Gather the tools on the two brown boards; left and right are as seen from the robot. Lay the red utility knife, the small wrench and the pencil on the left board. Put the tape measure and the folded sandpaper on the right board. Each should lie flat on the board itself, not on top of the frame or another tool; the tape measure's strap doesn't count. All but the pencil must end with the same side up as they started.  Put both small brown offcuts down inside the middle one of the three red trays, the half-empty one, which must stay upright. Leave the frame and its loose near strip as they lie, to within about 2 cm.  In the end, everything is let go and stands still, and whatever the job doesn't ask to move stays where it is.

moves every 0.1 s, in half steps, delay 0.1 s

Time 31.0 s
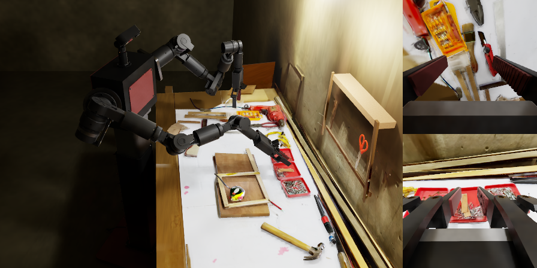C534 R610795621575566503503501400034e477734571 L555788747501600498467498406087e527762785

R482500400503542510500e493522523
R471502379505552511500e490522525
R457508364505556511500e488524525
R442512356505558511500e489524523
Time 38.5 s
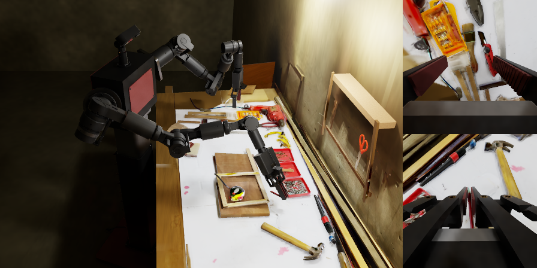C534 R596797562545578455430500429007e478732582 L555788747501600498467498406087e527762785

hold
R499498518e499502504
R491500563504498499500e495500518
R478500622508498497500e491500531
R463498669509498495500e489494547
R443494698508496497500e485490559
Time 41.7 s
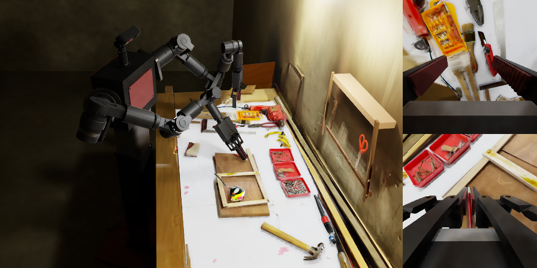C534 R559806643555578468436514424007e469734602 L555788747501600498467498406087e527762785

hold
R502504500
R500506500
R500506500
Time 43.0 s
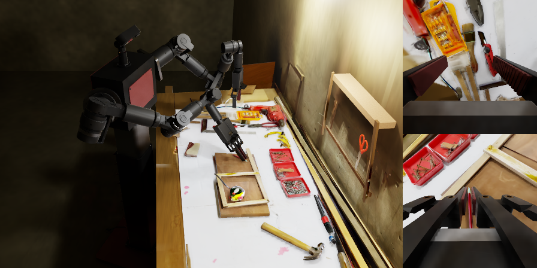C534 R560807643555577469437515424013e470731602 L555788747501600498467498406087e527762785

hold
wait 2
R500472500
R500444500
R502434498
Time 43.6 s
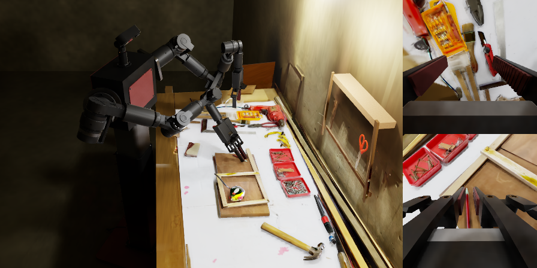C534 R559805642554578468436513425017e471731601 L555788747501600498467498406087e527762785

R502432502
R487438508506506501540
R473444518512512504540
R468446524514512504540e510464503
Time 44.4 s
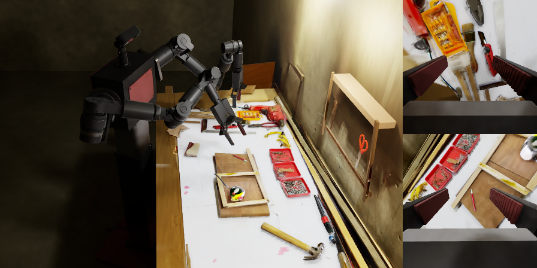C534 R553782647550582471429519432083e475720601 L555788747501600498467498406087e527762785

hold
hold
hold
R493504505502502500500e500504502
R478516513510508503500e495510503
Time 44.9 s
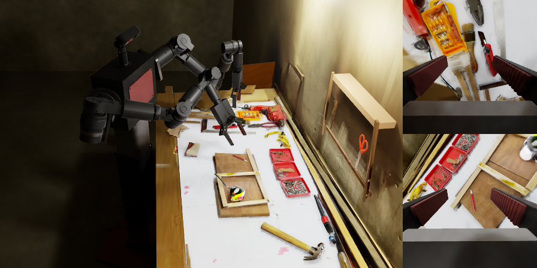C534 R552783646549582471428519433085e475720601 L555788747501600498467498406087e527762785

R456532524517516507500e493520503
R434544535521522511500e489528508
R417550543524528514500e484536512
R404552549530534516500e482542510
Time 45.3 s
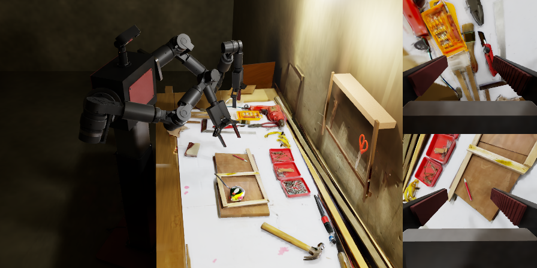C534 R542790651541588475418523447085e473725602 L555788747501600498467498406087e527762785

R396552552530536518500e480544509
R392546551529540520500e476544511
R390538551527540522500e476544513
R394528547523540524500e474540512
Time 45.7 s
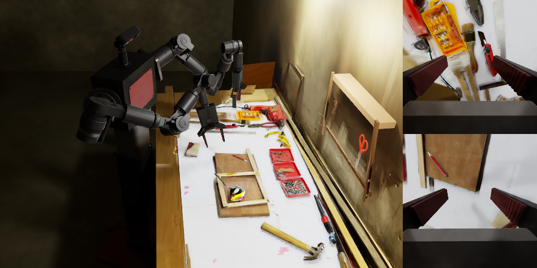C534 R520800662523596486404520480085e469733604 L555788747501600498467498406087e527762785

R401520540521538523500e474536512
R414514536517534521500e477534509
R431508528514528518500e480526509
R448504521510522514500e485518506
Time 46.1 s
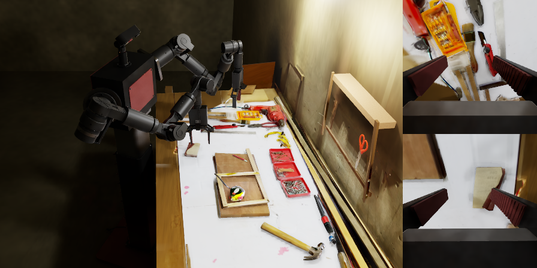C534 R501804670505600496401506510085e464741606 L555788747501600498467498406087e527762785

R470502512505512509500e491510505
R487502504e495502503
hold
hold
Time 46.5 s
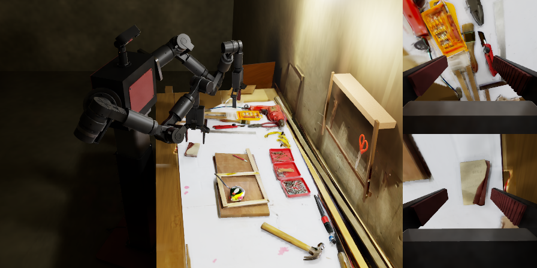C534 R496804672500600500402500518085e462743607 L555788747501600498467498406087e527762785

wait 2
R495522509e498502498
R486566524e497508495
R482576524e495510493
R489542508e499506496
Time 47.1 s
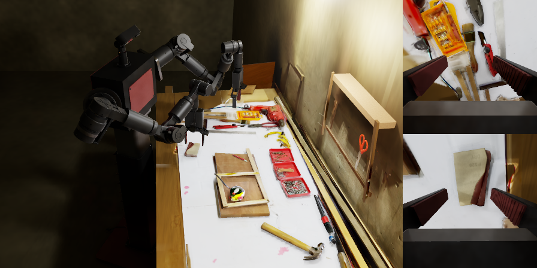C534 R494812675500600500402500518085e462744606 L555788747501600498467498406087e527762785

R496510501
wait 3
R502502500
R500504500
R500504500
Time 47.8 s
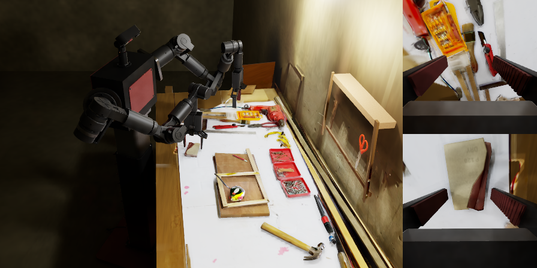C534 R493815676500600500402500518085e462744606 L555788747501600498467498406087e527762785

R500504500
R500506500
R500506500
R500504500
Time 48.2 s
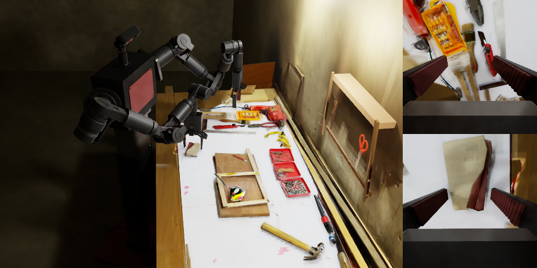C534 R493816676500600500402500518085e461745606 L555788747501600498467498406087e527762785

R500504500
R500506500
R500506500
R500506500
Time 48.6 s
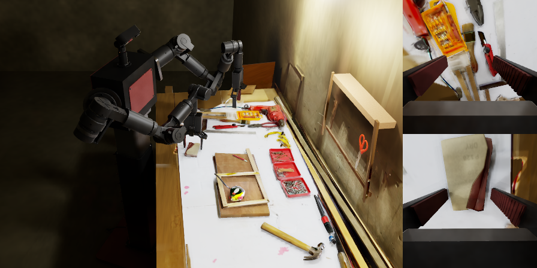C534 R493817676500600500402500518085e461745606 L555788747501600498467498406087e527762785

R500506500500502500500
R500506500
R500504500
R500504500
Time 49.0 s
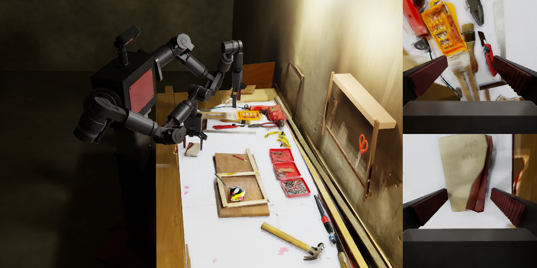C534 R492818677499600500402499519085e461745605 L555788747501600498467498406087e527762785

R500506500
R500506500
R500500500
R500500500
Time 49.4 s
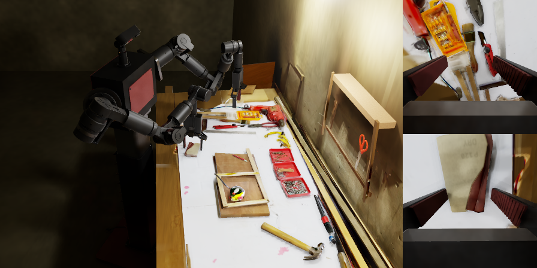C534 R492818677499600500402499519086e461746606 L555788747501600498467498406087e527762785

R500500498
hold
R500490500
R498478500
R500484500500500500495
R502496502500500500495
R500500500500500500495
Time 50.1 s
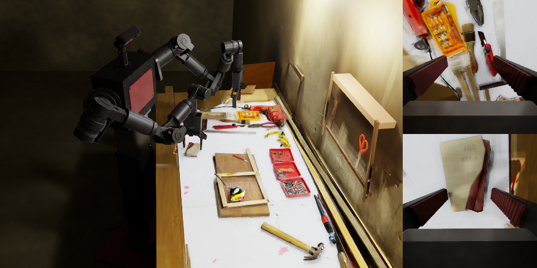C534 R492817676499600500402500519083e461745606 L555788747501600498467498406087e527762785

R500500500500500500489
R500500500500500500489
R500500500500500500489
R500500500500500500489
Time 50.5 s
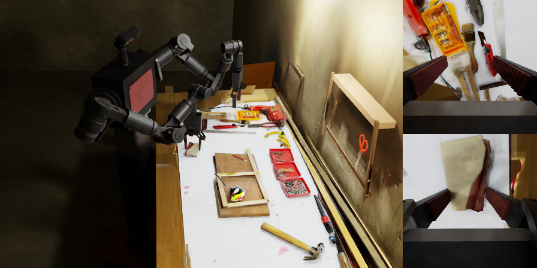C534 R492816676500600500402500519068e461745606 L555788747501600498467498406087e527762785

R500500500500500500489
R500500500500500500489
R500500500500500500489
R500500500500500500495
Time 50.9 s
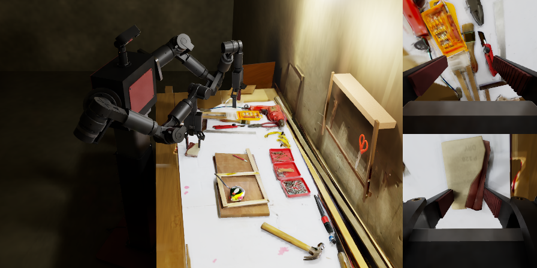C534 R493816676500600500402500519057e461745606 L555788747501600498467498406087e527762785

R500500500500500500489
R498500500500500500495
R498500500500500500495
R500500500500500500495
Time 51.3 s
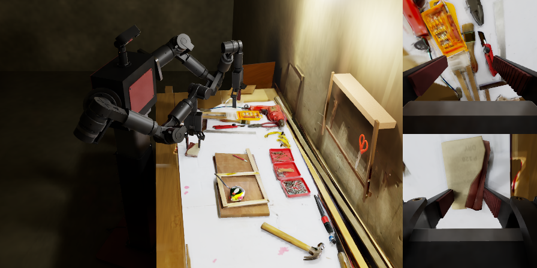C534 R493816676500600500402500519057e462744606 L555788747501600498467498406087e527762785

R500500500500500500505
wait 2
R500466500
R500432500
R524416487
R549412471500498498500
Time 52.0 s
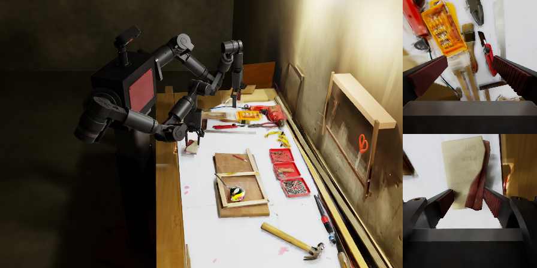C534 R492808675499600499402499519057e463741606 L555788747501600498467498406087e527762785

R560412464
R560412464498500498500
R558410464498498498500
R558408464
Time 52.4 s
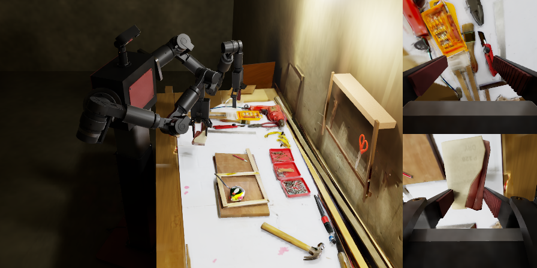C534 R504789669500600499401500517057e470731605 L555788747501600498467498406087e527762785

R535446479
R513484494
hold
hold
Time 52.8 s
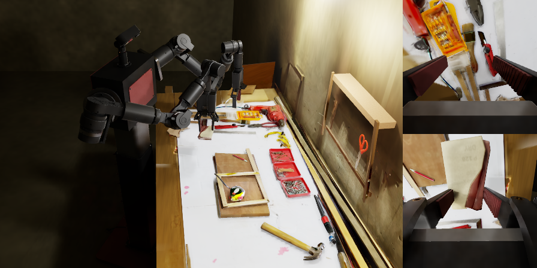C534 R510780665501600499402501517057e473723604 L555788747501600498467498406087e527762785

hold
R507500497e500498500
R522502487e503498496
R542504474502498498500e506500489
R562508461502496498500e509500481
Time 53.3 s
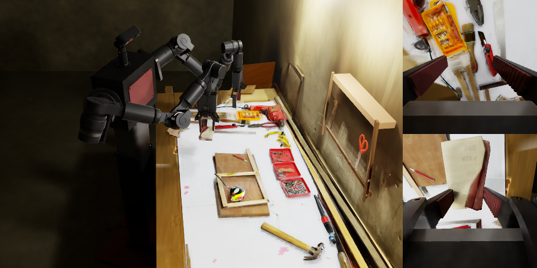C534 R512780664501600500401501515057e473723603 L555788747501600498467498406087e527762785

R579512445502498500500e512498475
R589516428504498501500e514500470
R595520413504496499500e515502464
R594524396502496498500e516502460
